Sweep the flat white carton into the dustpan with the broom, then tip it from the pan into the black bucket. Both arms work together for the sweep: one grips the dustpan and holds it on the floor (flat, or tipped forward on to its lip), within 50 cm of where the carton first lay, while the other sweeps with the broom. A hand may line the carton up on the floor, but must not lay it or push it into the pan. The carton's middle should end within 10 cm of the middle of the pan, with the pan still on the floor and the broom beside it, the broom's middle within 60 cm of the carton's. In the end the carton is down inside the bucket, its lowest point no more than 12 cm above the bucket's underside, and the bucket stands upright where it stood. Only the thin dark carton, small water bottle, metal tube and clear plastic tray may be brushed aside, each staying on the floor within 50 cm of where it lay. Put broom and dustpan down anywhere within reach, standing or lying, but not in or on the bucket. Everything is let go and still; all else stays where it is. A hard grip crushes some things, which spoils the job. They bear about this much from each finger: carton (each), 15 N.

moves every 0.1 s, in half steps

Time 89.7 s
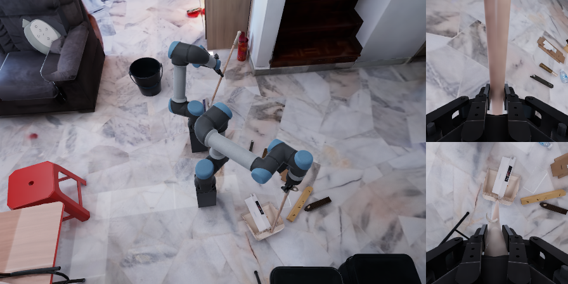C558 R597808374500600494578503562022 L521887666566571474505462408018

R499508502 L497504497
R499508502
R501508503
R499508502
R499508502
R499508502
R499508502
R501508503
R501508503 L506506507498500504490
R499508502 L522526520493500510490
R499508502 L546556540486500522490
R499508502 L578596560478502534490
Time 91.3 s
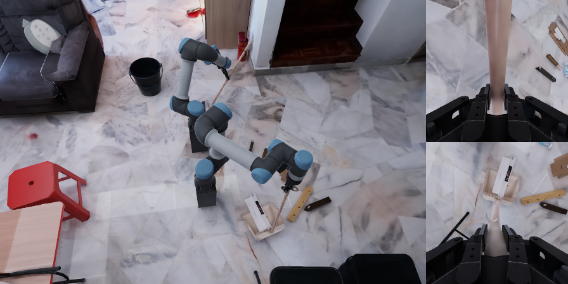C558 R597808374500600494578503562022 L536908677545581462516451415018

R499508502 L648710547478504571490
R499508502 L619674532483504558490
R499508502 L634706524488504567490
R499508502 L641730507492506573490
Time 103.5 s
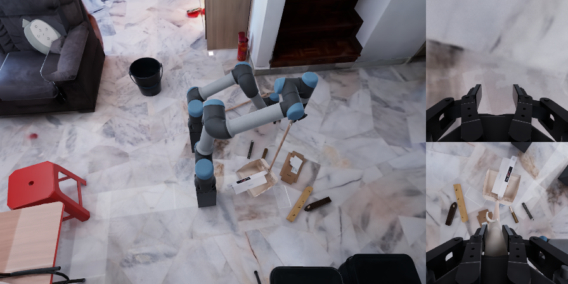C558 R612786470496600496433500574022 L641961598520597491490493401045

L545426286501528457500
L531412265499532454500
L520428310497526462500
L506412287495528456500
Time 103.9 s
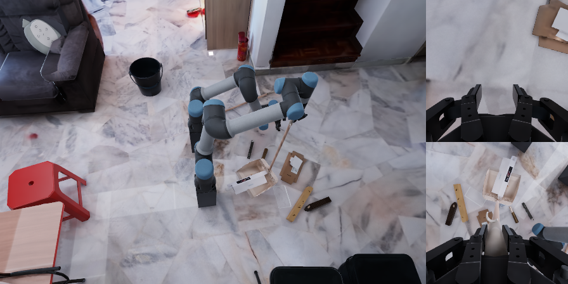C558 R612786470496600496433500574022 L645953575534593488478495403045

L492400269492532453500
L487416315493524462500
L472402295490528458500
L455390284486530457500
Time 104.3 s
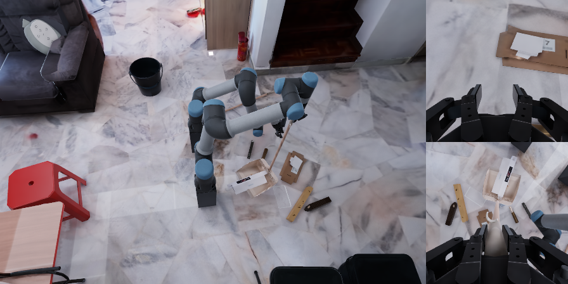C558 R612786470496600496433500574022 L645941548550584479465498406045

L434374266483534453500
L441398315486528463500
L426390315484530462500
L413386320482530462500
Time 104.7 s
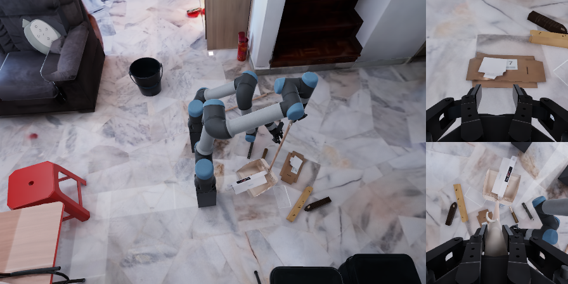C558 R612786470496600496433500574022 L638928523560573467453499412045

L396374315478532460500
L379368316476532459500
L372366328474532460500
L369372346474532465500
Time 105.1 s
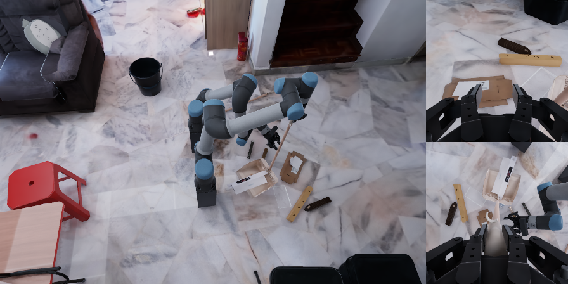C558 R612786470496600496433500574022 L625913501566559453442500419045

L372380368475530467500
L379392388477526473500
L390404408479522478500
L405420428482518481500
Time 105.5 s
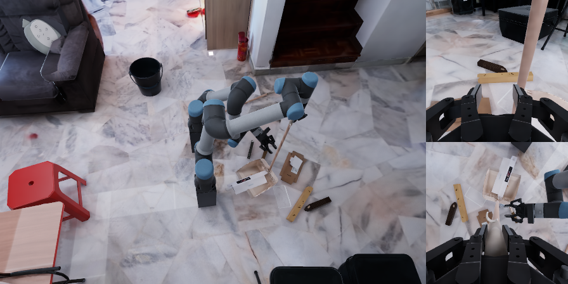C558 R612786470496600496433500574022 L610899486566545440433500426045

L423436447485516485500
L444454464490510489500
L464470478494508493500
L479482489497504497500
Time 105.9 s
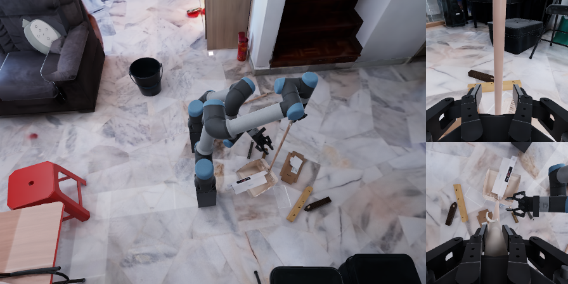C558 R612786470496600496433500574022 L603893481565539434429500430045

L489492495
L495496498
L496498498
hold
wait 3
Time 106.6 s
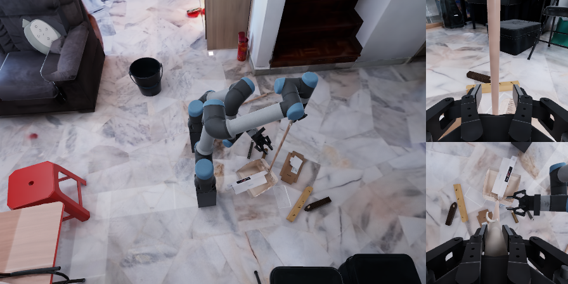C558 R612786470496600496433500574022 L602892480564538434428500430045

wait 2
L524514480
L568538440
L589550421
L579546430
L557536449
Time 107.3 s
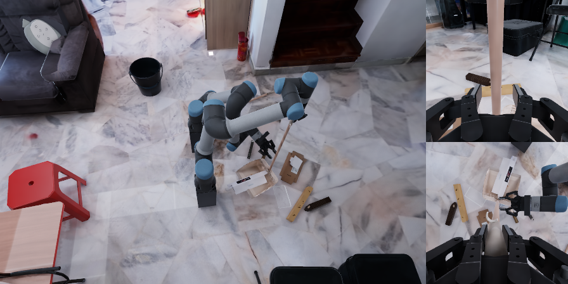C558 R612786470496600496433500574022 L610896473565538434428500430045

L533522471
L517514486
L508510492
L504508495
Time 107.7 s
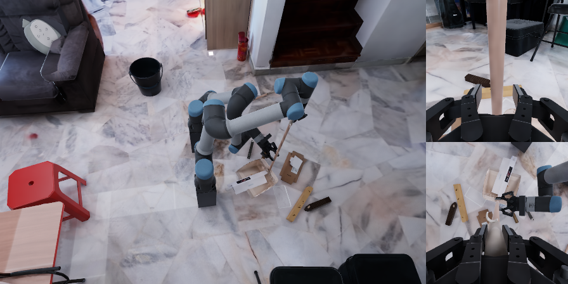C558 R612786470496600496433500574022 L613898471565538434428500430045

L501506498
L501504498
hold
hold
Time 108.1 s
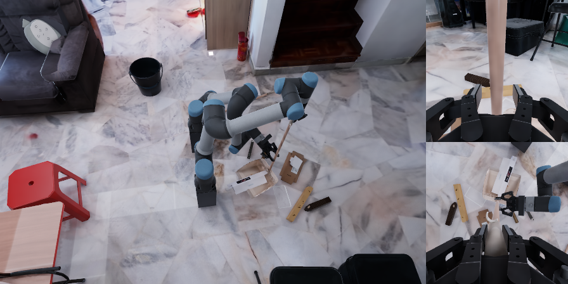C558 R612786470496600496433500574022 L613899470565538434428500430045

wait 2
L498500504499500497492
L498498505499500497492
L497500507499500497492
L497500507
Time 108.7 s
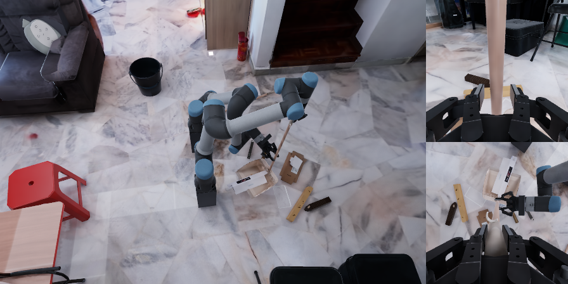C558 R612786470496600496433500574022 L613898470565538434428500430038

L498500505501500498462
L498500504501500498463
L498500504501500498463
hold
